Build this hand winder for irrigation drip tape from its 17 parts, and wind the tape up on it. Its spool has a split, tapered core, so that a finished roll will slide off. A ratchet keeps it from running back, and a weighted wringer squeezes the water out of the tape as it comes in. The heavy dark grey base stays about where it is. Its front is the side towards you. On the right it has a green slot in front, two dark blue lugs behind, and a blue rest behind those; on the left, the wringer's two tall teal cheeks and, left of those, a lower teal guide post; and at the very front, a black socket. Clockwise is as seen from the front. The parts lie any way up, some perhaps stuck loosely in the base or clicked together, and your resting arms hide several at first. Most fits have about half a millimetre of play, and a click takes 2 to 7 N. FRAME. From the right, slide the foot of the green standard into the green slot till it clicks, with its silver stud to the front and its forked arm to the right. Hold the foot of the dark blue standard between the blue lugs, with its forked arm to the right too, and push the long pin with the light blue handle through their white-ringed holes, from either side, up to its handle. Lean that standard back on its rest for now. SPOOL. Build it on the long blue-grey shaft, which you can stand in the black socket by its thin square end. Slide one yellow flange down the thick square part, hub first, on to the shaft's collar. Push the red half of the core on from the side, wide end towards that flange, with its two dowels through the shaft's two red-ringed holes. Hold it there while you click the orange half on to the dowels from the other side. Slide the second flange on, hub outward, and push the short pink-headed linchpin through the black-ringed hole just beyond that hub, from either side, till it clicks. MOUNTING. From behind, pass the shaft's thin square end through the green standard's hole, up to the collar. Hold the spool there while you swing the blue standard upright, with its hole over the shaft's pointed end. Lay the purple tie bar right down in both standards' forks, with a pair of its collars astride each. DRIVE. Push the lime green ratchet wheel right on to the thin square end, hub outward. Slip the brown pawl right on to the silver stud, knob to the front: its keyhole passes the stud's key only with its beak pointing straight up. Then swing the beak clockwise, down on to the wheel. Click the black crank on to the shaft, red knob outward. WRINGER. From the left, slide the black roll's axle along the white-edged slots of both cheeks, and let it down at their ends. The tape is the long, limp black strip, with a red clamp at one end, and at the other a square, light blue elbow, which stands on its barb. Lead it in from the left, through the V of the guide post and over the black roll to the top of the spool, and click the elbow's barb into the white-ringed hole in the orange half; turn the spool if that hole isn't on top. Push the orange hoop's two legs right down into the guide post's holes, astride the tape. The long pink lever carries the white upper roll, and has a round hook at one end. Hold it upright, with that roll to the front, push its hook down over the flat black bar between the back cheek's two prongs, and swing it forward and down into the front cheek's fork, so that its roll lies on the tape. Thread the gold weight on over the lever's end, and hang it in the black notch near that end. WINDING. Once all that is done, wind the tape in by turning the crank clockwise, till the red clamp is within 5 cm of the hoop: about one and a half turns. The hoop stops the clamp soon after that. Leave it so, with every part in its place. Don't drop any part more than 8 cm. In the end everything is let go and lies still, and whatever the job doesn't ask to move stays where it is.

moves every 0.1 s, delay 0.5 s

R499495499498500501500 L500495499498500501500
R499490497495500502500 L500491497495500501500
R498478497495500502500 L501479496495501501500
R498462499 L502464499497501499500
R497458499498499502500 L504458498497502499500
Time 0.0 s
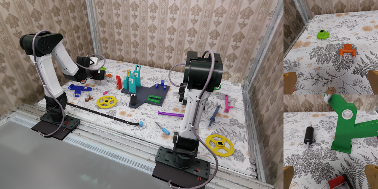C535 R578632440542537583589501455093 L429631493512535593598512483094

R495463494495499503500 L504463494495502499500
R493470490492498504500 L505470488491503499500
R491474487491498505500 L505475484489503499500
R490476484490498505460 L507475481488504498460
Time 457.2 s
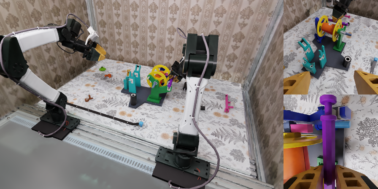C535 R544623452466584542580550467014 L456585448591541509512495401057

R502492501
R502491501
R502491499502501498490
R502492497502502498490
R501494495501502498490
R501496494500502498490
R501496496
R502495497
R501495497
R502494497
R502494497
R502493497
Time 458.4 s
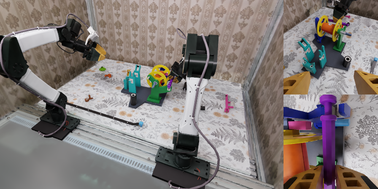C535 R544624451466584542580549466014 L456585448591541509512495401057

R502494497
R501494497
R501496498
R501498499
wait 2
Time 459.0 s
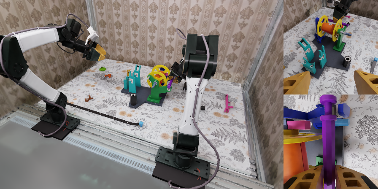C535 R544624451467584542581549466014 L456585448591541509512495401057

hold
hold
hold
hold
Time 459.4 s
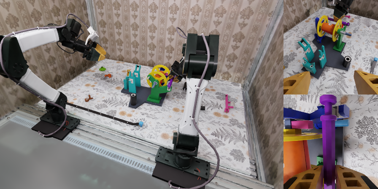C535 R544623451468584543581548466014 L456585448591541509512495401057

hold
hold
R500500502
R500501504
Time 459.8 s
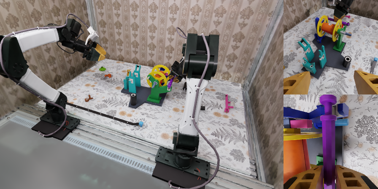C535 R544623450468584543581548466014 L456585448591541509512495401057

R500498505
R500495506502499500490
R500495506
R500499504
R500502502501500500490
R500505501500500500490
R500505501
R500506501
R500507501
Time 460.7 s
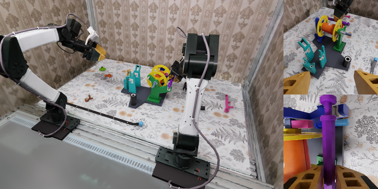C535 R544622450468584543581548466014 L456585448591541509512495401057

R500508501
R500509501
R501509502
R501509503
R501509503
R501510502500500500490
R500510503
R500510504
R500510504
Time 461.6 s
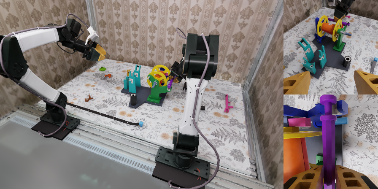C535 R544623450468585542581548465014 L456585448591541509512495401057

R500510504
R500509504
R500509504
R500509504
R500510503
R500509501
R500505500
hold
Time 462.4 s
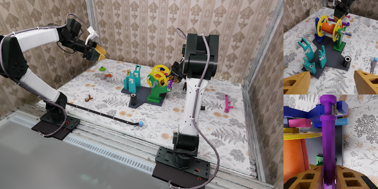C535 R544623450468584543581548466014 L456585448591541509512495401057

hold
hold
R500502501
R501505501500500499490
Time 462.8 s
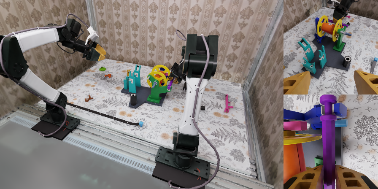C535 R544626451468585543581548465014 L456585448591541509512495401057

R501506501
R501507500
R501507500
R501507501
R501507499499500499490
R501508498498500499490
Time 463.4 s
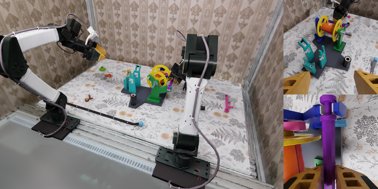C535 R544626451468585542581548465014 L456585448591541509512495401057

R501507498
R501509497
R501510496497501499490
R502512495496501499490
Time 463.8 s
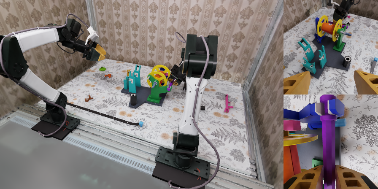C535 R544628451468585542581548465014 L456585448591541509512495401057

R500500500500500500490
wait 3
R501500500
R501499500
R501499500501501499490
R502500501
R502502500
R502503500
R502505499499501499490
R500500500500500500490
hold
R500499500
R501498499
R501498499
R502497499
R502496499
R502496499
R502496499500500500515
R502496499500500500515
R502496499500500500513
R502496499
R502496499
R501496499
R501496499
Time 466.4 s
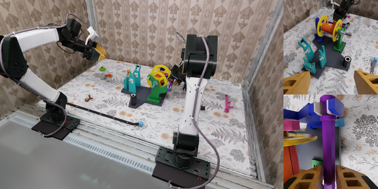C535 R544629451468585542581547465021 L456585448591541509512495401057

R500496500
R500496501
R500496501
R500497500
hold
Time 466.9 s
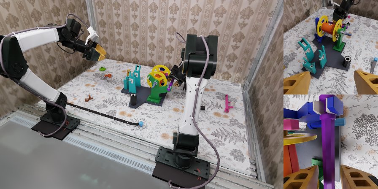C535 R544629451468585542581547465027 L456585448591541509512495401057

hold
R502487492
R505475484499499501500
R509468483
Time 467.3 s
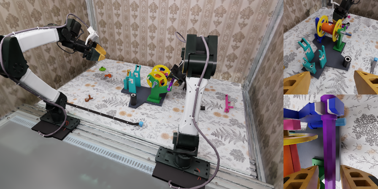C535 R544628451468585542581547465027 L456585448591541509512495401057

R514464487502501500500
R509475491
R502488492
R498496494
R498496496
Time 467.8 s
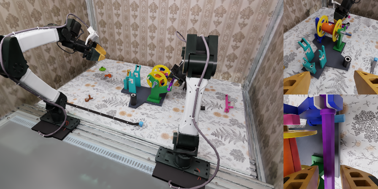C535 R545626449468586540581546465027 L456585448591541509512495401057

R499496497
R499496498
R499496498
R500496499
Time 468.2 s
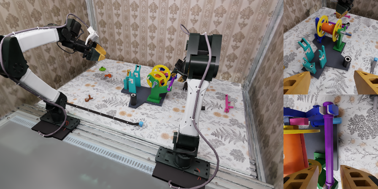C535 R548619447469586542581546465027 L456585448591541509512495401057

R500497499
hold
hold
hold
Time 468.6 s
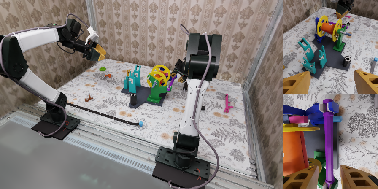C535 R548619446469586541581547465027 L456585448591541509512495401057

hold
hold
R502489491500498500500 L493499496498502500500
R505476483500497500500 L487499491496503501500
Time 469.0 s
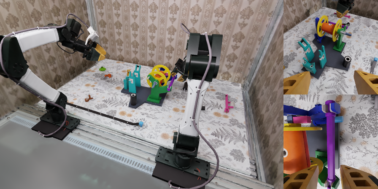C535 R548618446468585542581547465027 L456585448591541509512495401057

R505475484 L487499490495503501500
R506465487508494498500 L482495497498501500500
R505463488514491495500 L478492504500498500500
R504473491512492496500 L482492505
R499480490513490495500 L483498511499494501500
R493491488512487495500 L483504517497489501500
R493499490509488496500 L485505517496489501500
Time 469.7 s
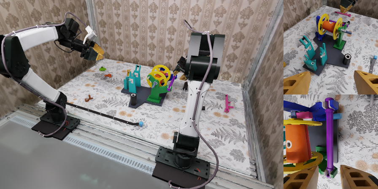C535 R550613442468585542581547467027 L453584448590543510513495401057

R494495492513487495500 L488512525494485502487
R495492493517486493500 L491520532492481503487
R493490489520484492500 L490527541490476504492
R493487489522482491500 L489532545488473505500
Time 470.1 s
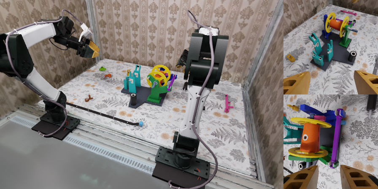C535 R551602439468580551586547480027 L447582453589543517520498402057

R492485491523482491500 L489532547489472505500
R492486491523481491500 L489530547490471505500
R491489490522481492500 L490529547491471504500
R490489488521481492500 L490527548492471504500
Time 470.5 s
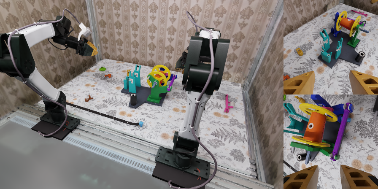C535 R549601433465576555589545495027 L444584459585545527533495406045

R490489488521481493500 L489527548492470504500
R489488487521480493500 L489528547492470504500
R490488487521481492500 L488528546492470505500
R490489487521481492500 L487527547493470505500
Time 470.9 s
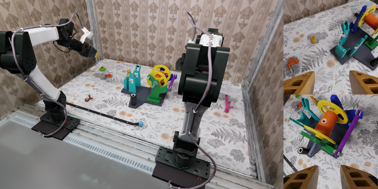C535 R547597427461567563591537517027 L441592470574553541555487417045

R490491487519482493500 L487524547494470505500
R491493488516484495500 L487518549496470505500
R491496490512487496500 L487515548496470505500
R492499492510489498500 L486516546495470506500
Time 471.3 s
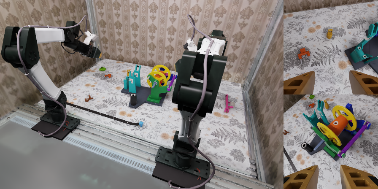C535 R545593422455558568589525538027 L440600482560561552574482435045

R494501495507491499500 L486518545495470506500
R497503497504494500500 L486520543495470507500
R498505499502496501500 L485522541494470507500
R498506500500497502500 L484523539493470508500
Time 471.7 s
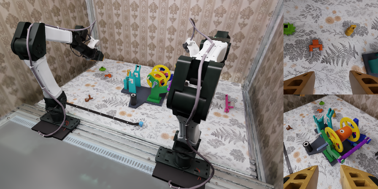C535 R544588418449548571584508554027 L438610493542571557589481458045

R498506500499498502500 L483525536492470508500
R498506500498499503500 L483527533491470509500
R498506500498499503500 L483528531490471509500
R499506500498499503500 L484528530490472509500
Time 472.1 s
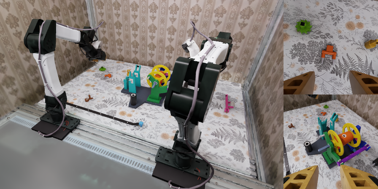C535 R543587417446544571580499561027 L437616506524577560597483482045

R499504501 L485522517492478508500
R500503501 L486521512493481507500
R501503501 L487519509494484507500
R501503501 L490517513495486507500
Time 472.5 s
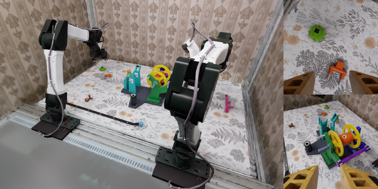C535 R543587417445544571579498562027 L435622520506581558599487508045

R500502501 L490520510495488507500
L490521504495490506500
L490520502496492506500
L490518501496493506500
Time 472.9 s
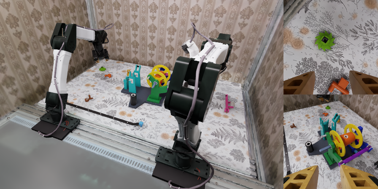C535 R543588417444543570578500562027 L434627529493584553596491527045

L490516503497493506500
L490516503497494506500
L489517502497495506500
L489518501497495506500
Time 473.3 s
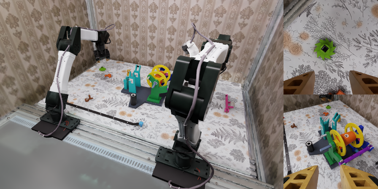C535 R543588417444544570578501562027 L434630534488585551593492535045

L489515499497495506500
L490513499497495506500
L490510498498496506500
L490509498498496506500
